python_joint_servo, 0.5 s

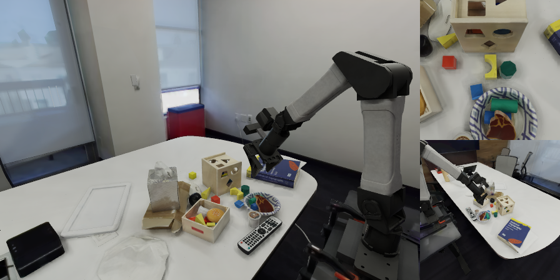R joints -20 102 57 -11 -2 -2, 367 -131 194, 54 -16 -83, -30 -95 -1, 69. Camera 42 539 602, 61 -71 -36, -76 -65 -2
arm.servo_j([-0.354, 1.779, 0.992, -0.187, -0.035, -0.038])
arm.gripper.move(0.069)

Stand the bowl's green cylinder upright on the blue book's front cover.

arm.servo_j([-0.412, 2.011, 1.032, -0.075, -0.028, -0.037])
arm.gripper.move(0.068)
